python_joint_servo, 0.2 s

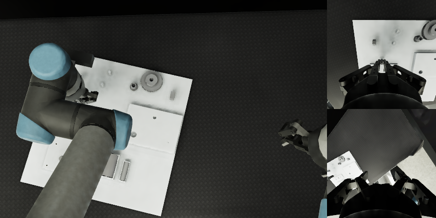R joints -204 -116 116 -89 -89 18, 331 -244 318, -1 2 -100, -67 -74 -1, 85. L joints -195 -70 115 -135 -90 1, 539 247 57, 0 0 -100, -28 -96 0, 12. Camera 246 34 1099, 24 -1 -97, -5 -100 0
right.servo_j([-3.556, -2.028, 2.021, -1.548, -1.553, 0.323])
right.gripper.move(0.085)
left.servo_j([-3.403, -1.222, 2.009, -2.356, -1.571, 0.021])
left.gripper.move(0.012)

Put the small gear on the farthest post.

left.servo_j([-3.403, -1.217, 2.015, -2.367, -1.571, 0.021])
left.gripper.move(0.000)
